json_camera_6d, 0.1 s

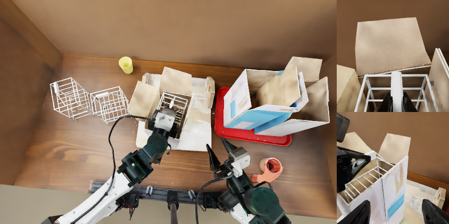R 149 101 525, -41 -79 45, 91 -40 13, 50. L 6 -9 611, 30 -82 49, 95 30 -8, 10. Camera 924, 0 -32 -95
{"right": {"position": [0.149, 0.101, 0.525], "rotation": [-0.075, -0.466, -0.882, 0.907, -0.398, 0.133], "gripper": 0.050}, "left": {"position": [0.006, -0.009, 0.611], "rotation": [0.077, -0.488, -0.869, 0.950, 0.301, -0.085], "gripper": 0.010}}

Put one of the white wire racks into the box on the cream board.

{"right": {"position": [0.149, 0.102, 0.525], "rotation": [-0.076, -0.466, -0.882, 0.907, -0.400, 0.133], "gripper": 0.050}, "left": {"position": [0.000, -0.007, 0.624], "rotation": [0.079, -0.511, -0.856, 0.952, 0.293, -0.087], "gripper": 0.000}}
